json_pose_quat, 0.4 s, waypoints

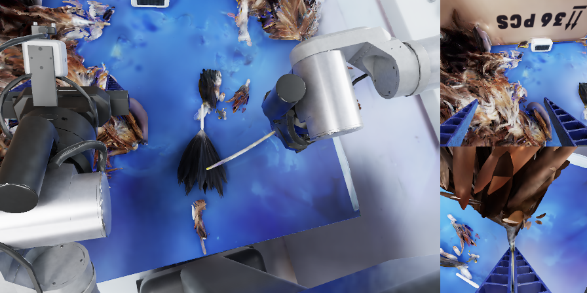R 304 -146 89, 7 -26 -96, -97 -26 -1, 6. L 437 215 185, 80 -14 -59, -16 -99 1, 103. Camera 182 160 711, 17 -27 -95, -26 -94 22
{"right": {"position": [0.304, -0.146, 0.089], "rotation": [0.080, 0.786, -0.603, 0.109], "gripper": 0.006}, "left": {"position": [0.437, 0.215, 0.185], "rotation": [0.041, 0.888, -0.070, 0.453], "gripper": 0.103}}

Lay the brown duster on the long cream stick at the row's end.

{"right": {"position": [0.283, -0.184, 0.088], "rotation": [0.054, 0.900, -0.415, 0.123], "gripper": 0.000}}
